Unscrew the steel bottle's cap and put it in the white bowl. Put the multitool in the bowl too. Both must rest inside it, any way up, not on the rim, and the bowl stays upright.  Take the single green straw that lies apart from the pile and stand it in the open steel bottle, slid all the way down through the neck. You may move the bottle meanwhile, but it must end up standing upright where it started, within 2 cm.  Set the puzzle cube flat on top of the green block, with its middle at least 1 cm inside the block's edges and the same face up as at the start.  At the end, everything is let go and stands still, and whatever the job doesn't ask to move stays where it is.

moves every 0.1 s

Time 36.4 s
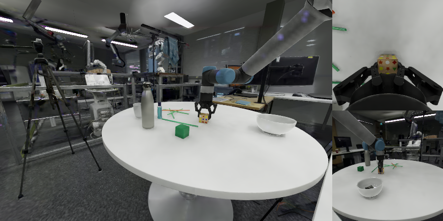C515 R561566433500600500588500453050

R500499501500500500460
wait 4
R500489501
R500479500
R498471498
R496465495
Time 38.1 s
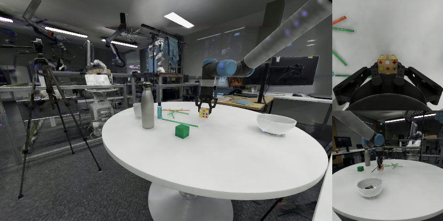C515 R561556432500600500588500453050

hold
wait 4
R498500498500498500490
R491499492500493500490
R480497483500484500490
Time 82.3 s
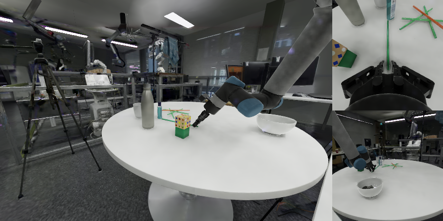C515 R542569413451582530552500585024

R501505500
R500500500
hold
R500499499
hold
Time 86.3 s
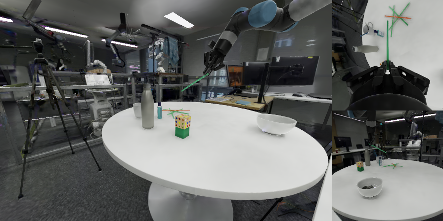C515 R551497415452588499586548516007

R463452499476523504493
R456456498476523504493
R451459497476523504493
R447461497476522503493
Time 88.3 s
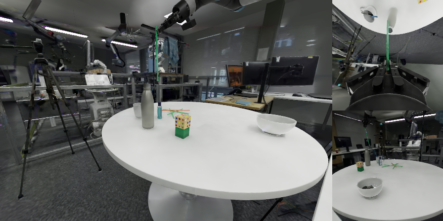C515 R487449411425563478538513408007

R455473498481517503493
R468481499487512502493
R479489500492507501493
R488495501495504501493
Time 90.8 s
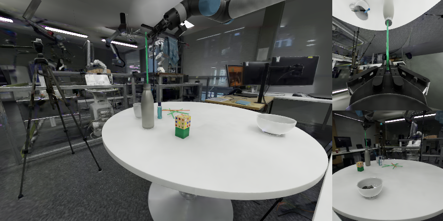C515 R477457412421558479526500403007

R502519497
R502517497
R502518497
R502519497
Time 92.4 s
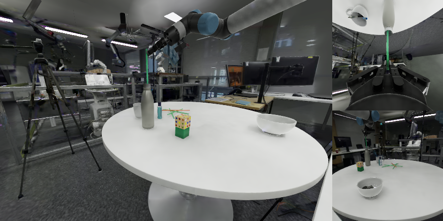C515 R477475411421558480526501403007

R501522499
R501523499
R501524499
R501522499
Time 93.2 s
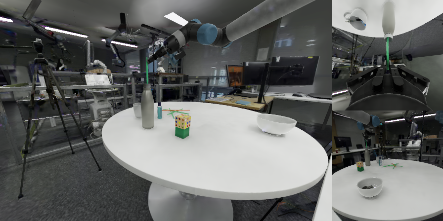C515 R477484411421558480526501403007

R501524499
R501522499
R501524499
R501524499
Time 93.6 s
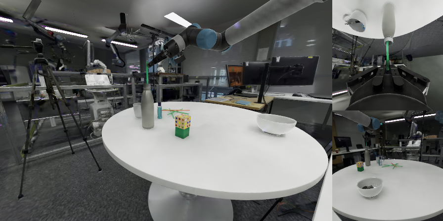C515 R477489411421558480526501403007

R502522498
R502523498
R502524498
R501522499
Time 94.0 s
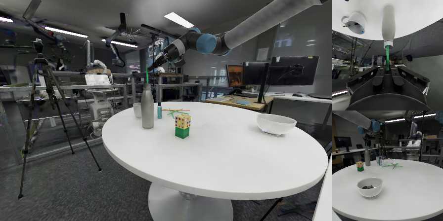C515 R477494411421558480526501403007

R501524499
R501525499
R501522499
R501523499
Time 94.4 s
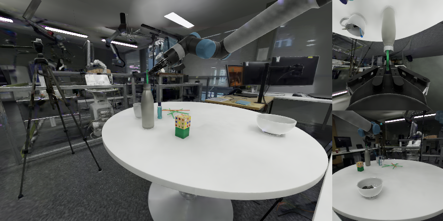C515 R477499411421558480526501403007

R501524499
R502521499
R502520498
R502519498
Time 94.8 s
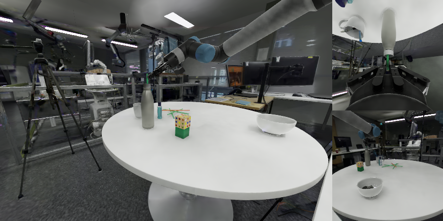C515 R477504411421558480526501403007

R502515498499500500529
R501511499499500500529
R501508499499500500529
R501505499499500500529
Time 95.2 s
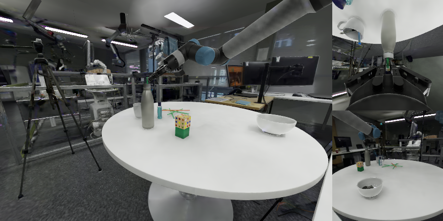C515 R477506411421558480526501403021

R501504499499500500523
R502503499499500500508
R502502499
R501502499
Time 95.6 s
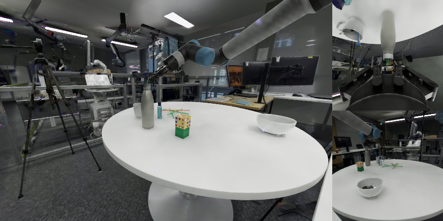C515 R477507411421558479526500403036

hold
hold
hold
hold
hold
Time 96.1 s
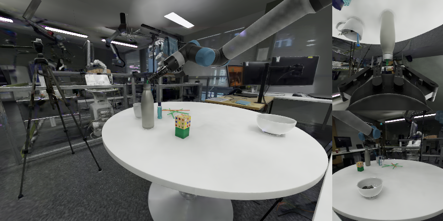C515 R477507411421558479526500403036

R508492503500500500513
R515485505500500500513
R526473508500500500537
R536462509501500500537
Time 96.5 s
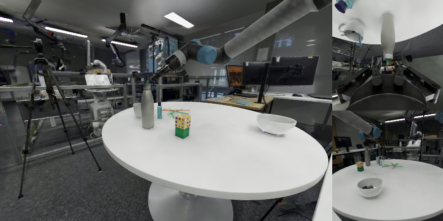C515 R480505412421558479526500403046

R537461509501500500540
R535462508501500500536
R525472505501500500527
R516480503500500501512
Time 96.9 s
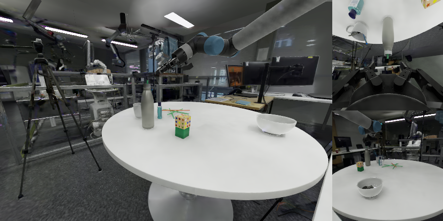C515 R488497414421558479526500403082

R509487501500500501506
R505491500
R502494499
R501495499
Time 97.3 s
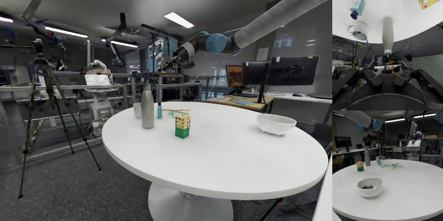C515 R490495415421558479526500403085

R501496499
R500497499
hold
hold
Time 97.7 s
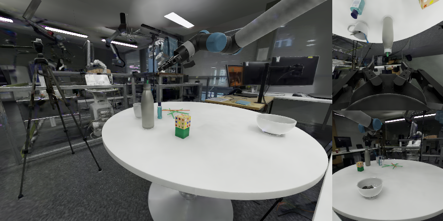C515 R490494414421557479526500403085

hold
hold
hold
hold
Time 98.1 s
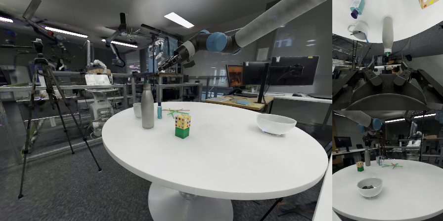C515 R490494414421557479526500403085

hold
hold
hold
hold
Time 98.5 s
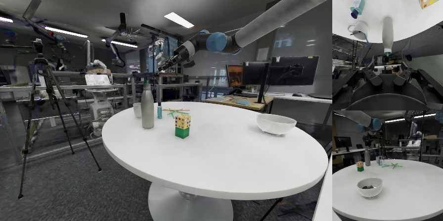C515 R490494414421557479526500403085

hold
hold
hold
hold
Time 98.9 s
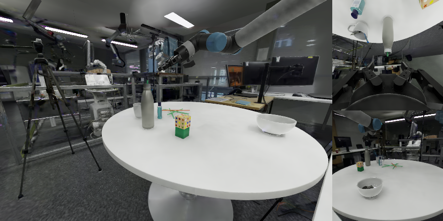C515 R490494414421557479526500403085

done
